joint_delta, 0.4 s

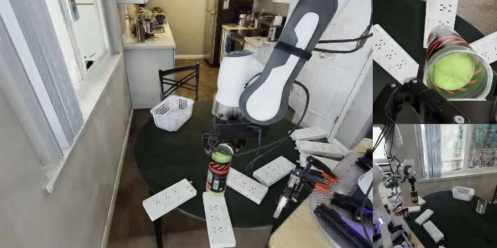R joints 31 21 1 -145 4 167 58, 390 238 267, 1 2 -100, 48 88 3, 75. Camera 56 644 738, 66 -51 -55, -60 -80 1

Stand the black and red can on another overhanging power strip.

R536528491512514516558460
